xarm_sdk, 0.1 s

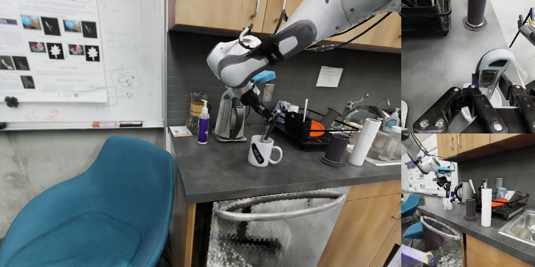R 542 -61 188, -37 -63 -69, -87 49 1, 38. Camera 109 584 408, 75 -55 -38, -57 -82 7
arm.set_servo_cartesian([541.6, -60.7, 188.4, 179.1, -46.7, -118.9])
arm.set_gripper_position(366)

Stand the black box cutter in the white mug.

arm.set_servo_cartesian([546.8, -56.6, 161.0, 180.2, -46.2, -121.2])
arm.set_gripper_position(3)
